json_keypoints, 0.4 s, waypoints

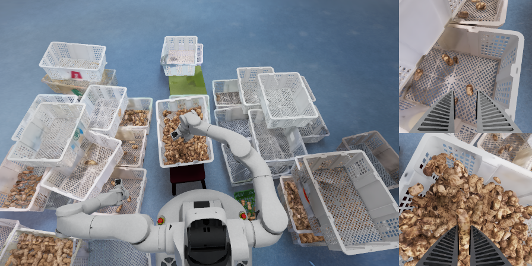R 631 99 477, 23 13 -97, 84 48 26, 21. L 368 536 236, 35 22 -91, 16 -97 -17, 41. Camera -90 25 1659, 54 -2 -84, -5 -100 0
{"right": {"points": [603.7, 83.4, 592.5, 613.5, 89.5, 471.2, 648.1, 109.2, 482.0]}, "left": {"points": [325.8, 509.7, 345.3, 373.1, 506.2, 230.8, 363.0, 565.8, 241.3]}}

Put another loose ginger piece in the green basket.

{"right": {"points": [515.9, -40.2, 600.8, 533.0, -28.6, 482.1, 552.2, -25.5, 486.9]}, "left": {"points": [326.1, 509.7, 345.4, 373.5, 505.6, 230.8, 363.2, 566.6, 241.6]}}
